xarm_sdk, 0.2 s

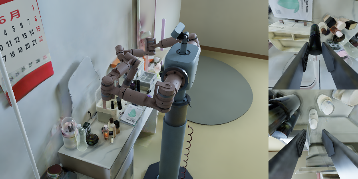R 502 -298 150, -2 -45 -89, 100 -6 0, 36. L 394 142 261, 39 7 -92, -13 99 2, 29. Camera -254 1454 1335, 31 -77 -56, -93 -37 0
right.set_servo_cartesian([502.0, -297.9, 149.7, 179.8, 26.5, 86.7])
right.set_gripper_position(373)
left.set_servo_cartesian([393.5, 142.1, 260.8, 179.0, 23.6, -172.6])
left.set_gripper_position(296)

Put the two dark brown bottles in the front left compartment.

right.set_servo_cartesian([501.9, -298.1, 149.6, 179.9, 26.5, 86.8])
right.set_gripper_position(369)
left.set_servo_cartesian([417.9, 98.4, 255.8, 179.6, 30.1, -168.3])
left.set_gripper_position(225)
